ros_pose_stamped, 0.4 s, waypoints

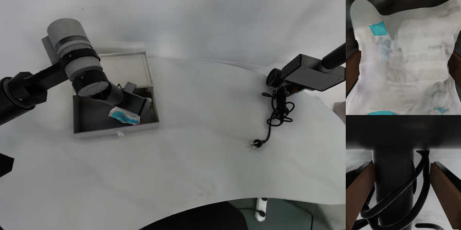R 482 -313 49, 16 -7 -98, -40 -91 0, 44. L 472 248 30, 37 -20 -91, -48 -88 0, 66. Camera 165 241 570, 43 -20 -88, -15 -98 14
right_pose: {position: {x: 0.4815, y: -0.3125, z: 0.0493}, orientation: {x: 0.975, y: -0.206, z: 0.086, w: 0.019}}
right_gripper: {position: 0.0436}
left_pose: {position: {x: 0.4722, y: 0.2484, z: 0.0305}, orientation: {x: 0.946, y: -0.244, z: 0.208, w: 0.052}}
left_gripper: {position: 0.0657}

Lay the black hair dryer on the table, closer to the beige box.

right_pose: {position: {x: 0.4812, y: -0.3030, z: 0.0787}, orientation: {x: 0.975, y: -0.206, z: 0.086, w: 0.019}}
right_gripper: {position: 0.0000}
left_pose: {position: {x: 0.4715, y: 0.2480, z: 0.0434}, orientation: {x: 0.976, y: -0.176, z: 0.115, w: 0.053}}
left_gripper: {position: 0.0257}
